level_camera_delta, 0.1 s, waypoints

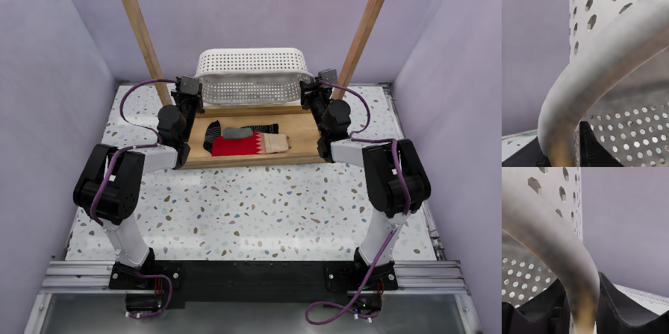R 173 636 653, -28 -20 94, 96 -8 27, 13. L -162 630 635, 19 -21 96, 98 11 -17, 13. Camera 859, 0 88 48, 100 0 0

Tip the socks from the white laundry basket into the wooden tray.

R499470495512502499487 L498475491511498500487
